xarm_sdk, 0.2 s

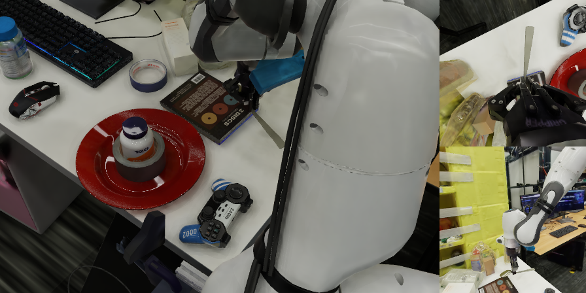R 446 347 82, 0 2 -100, -91 42 1, 12. Camera -229 -17 875, 53 35 -77, 56 -83 1
arm.set_servo_cartesian([445.8, 347.3, 81.5, 179.7, 0.8, -115.1])
arm.set_gripper_position(118)

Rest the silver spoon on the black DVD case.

arm.set_servo_cartesian([447.0, 394.9, 74.3, 180.2, -0.2, -125.1])
arm.set_gripper_position(5)
